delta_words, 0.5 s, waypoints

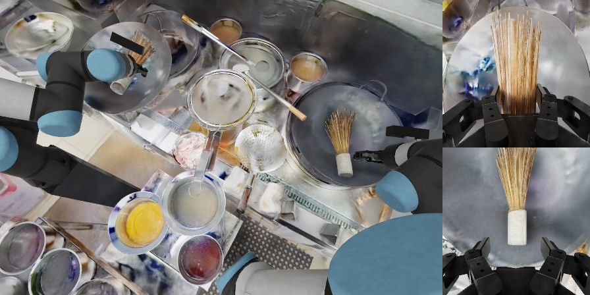R 490 650 218, 4 96 29, 99 0 -14, 69. L -330 597 567, -17 71 68, 89 41 -20, 46. Camera 929, 0 93 37, 100 0 0

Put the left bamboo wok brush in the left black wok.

R close 1 L left 123 down 42 away 19 tipaway 10 ccw 7 tipleft 4 close 40
